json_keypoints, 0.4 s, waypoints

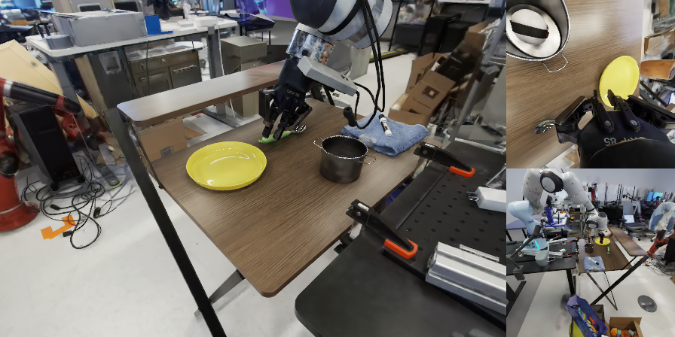R 617 69 69, 11 43 -90, 23 87 44, 29. Camera 211 464 376, 63 -51 -58, -65 -76 -3
{"arm": {"points": [603.0, 17.7, 176.6, 611.0, 47.5, 58.1, 622.5, 90.0, 79.7]}}

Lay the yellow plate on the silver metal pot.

{"arm": {"points": [608.1, 26.9, 158.7, 615.8, 56.3, 40.1, 627.5, 98.5, 61.3]}}
